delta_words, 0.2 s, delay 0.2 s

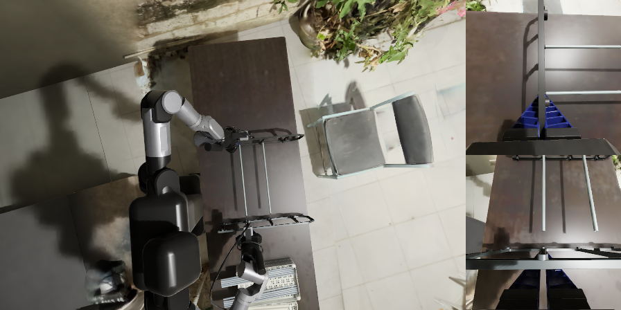R 68 1307 -287, -6 84 54, 99 1 10, 11. L 22 1300 152, 50 87 1, 10 -5 -99, 9. Camera 1428, -1 100 6, 100 1 0

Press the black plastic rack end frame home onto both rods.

R left 1 up 3 away 19 tipaway 0 close 11 L right 0 tipaway 0 close 9
